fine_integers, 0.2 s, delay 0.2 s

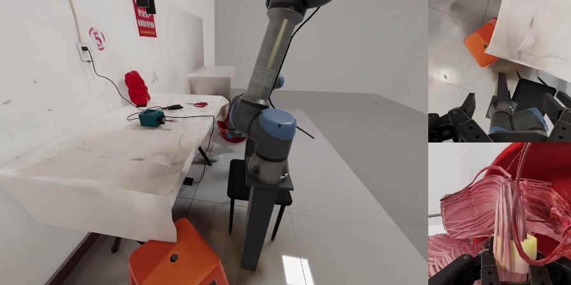R 121 -1083 233, -1 -90 -43, -1 43 -90, 31. L 334 512 1215, 0 0 -100, 31 -95 0, 86. Camera 121 932 1159, 14 -84 -52, -99 -16 0
12104,-108300,23284,59,-26372,16724,3099,33372,51207,121465,-31003,-4987,36,8646

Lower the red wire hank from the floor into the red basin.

14008,-106558,23206,1970,-25960,16114,0,33369,51204,121463,-31006,-4986,42,8665
